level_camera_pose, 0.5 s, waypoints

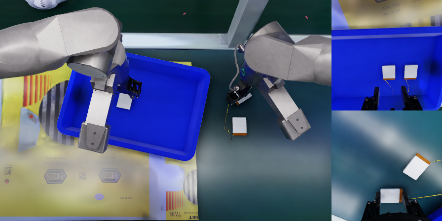R 176 838 219, 0 100 0, -84 0 -54, 41. L -91 775 208, 0 100 0, -98 -1 22, 41. Camera 854, 0 98 21, 100 0 0
R544709305500600500416500446041 L477694302500600500402499522041

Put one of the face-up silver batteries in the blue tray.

R538692303500600500402500480030 L458678303509600500403508522040
